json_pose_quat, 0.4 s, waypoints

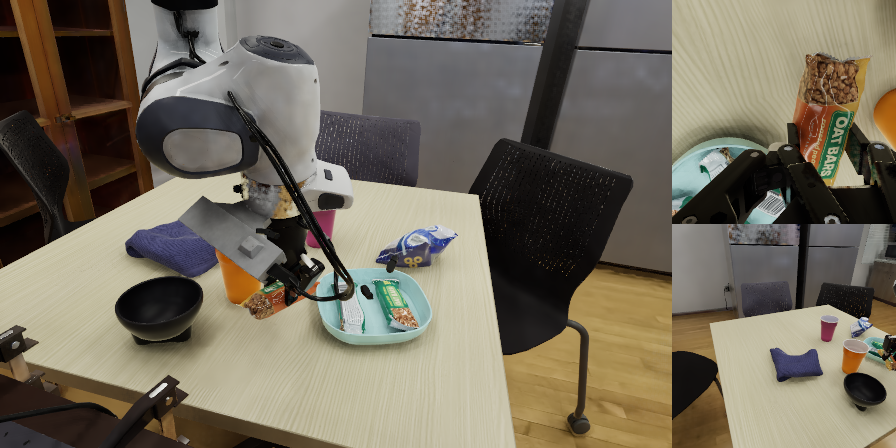R 452 -115 84, 22 11 -97, 30 94 18, 39. Camera -3 -340 435, 86 27 -43, 32 -95 4
{"arm": {"position": [0.452, -0.115, 0.084], "rotation": [0.100, 0.162, 0.979, 0.075], "gripper": 0.039}}

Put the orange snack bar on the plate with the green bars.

{"arm": {"position": [0.514, -0.188, 0.093], "rotation": [0.081, -0.128, 0.987, 0.043], "gripper": 0.000}}
